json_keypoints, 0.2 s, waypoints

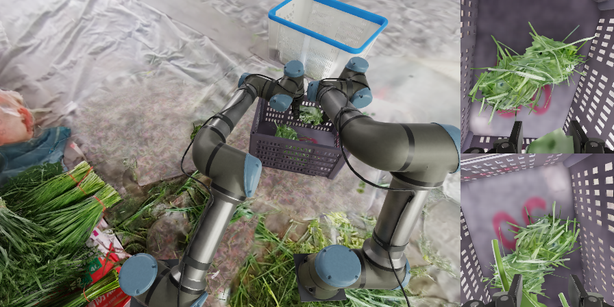R 655 -441 315, 0 11 -99, -89 45 5, 49. L 703 -317 308, 15 -22 -96, 99 -4 16, 49. Camera -144 24 1237, 56 -1 -83, -4 -100 -1
{"right": {"points": [655.5, -454.9, 434.7, 686.1, -456.7, 313.7, 624.9, -425.9, 317.2]}, "left": {"points": [685.2, -290.3, 423.5, 736.9, -318.1, 313.3, 669.0, -315.2, 302.3]}}

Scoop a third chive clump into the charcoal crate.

{"right": {"points": [661.9, -454.2, 425.4, 691.3, -455.9, 304.2, 630.5, -425.3, 308.2]}, "left": {"points": [687.0, -296.0, 415.0, 737.4, -325.2, 304.7, 670.1, -321.8, 294.1]}}
